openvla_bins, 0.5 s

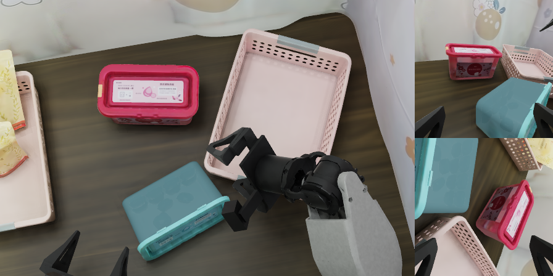R 32 47 1111, -68 -8 73, -47 -71 -53, 89. L -177 178 1108, 35 -87 34, 93 27 -26, 90. Camera 1257, 0 -28 -96

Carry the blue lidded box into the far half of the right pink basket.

128 139 165 128 128 128 252 128 128 128 128 128 128 253
